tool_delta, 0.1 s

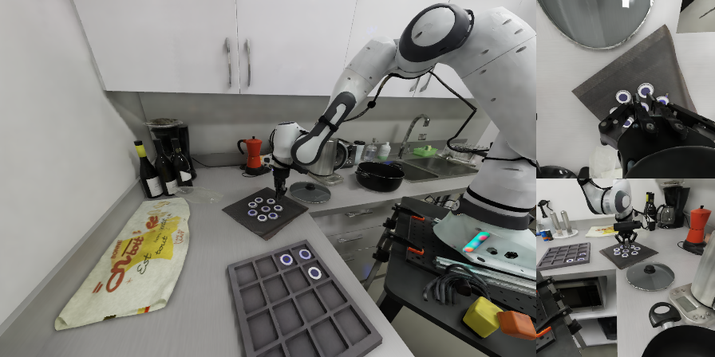R 59 440 663, -3 100 1, 23 2 -97, 22. Camera 498, 1 46 89, 100 -2 0

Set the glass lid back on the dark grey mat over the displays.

R579476453498503519540
